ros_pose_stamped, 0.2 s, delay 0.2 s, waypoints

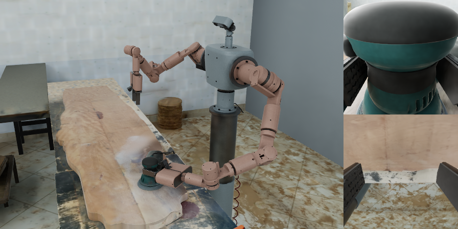R 434 -414 202, 4 0 -100, 1 -100 0, 82. L 566 338 116, 58 -81 -9, -82 -58 0, 64. Camera 949 1673 886, -32 -88 -34, -94 34 0
right_pose: {position: {x: 0.4335, y: -0.4139, z: 0.2022}, orientation: {x: -1.000, y: -0.003, z: -0.020, w: 0.002}}
right_gripper: {position: 0.0817}
left_pose: {position: {x: 0.5656, y: 0.3382, z: 0.1159}, orientation: {x: 0.656, y: -0.339, z: 0.600, w: 0.308}}
left_gripper: {position: 0.0645}

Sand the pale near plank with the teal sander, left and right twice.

left_pose: {position: {x: 0.5697, y: 0.3782, z: 0.1141}, orientation: {x: 0.665, y: -0.320, z: 0.608, w: 0.291}}
left_gripper: {position: 0.0242}
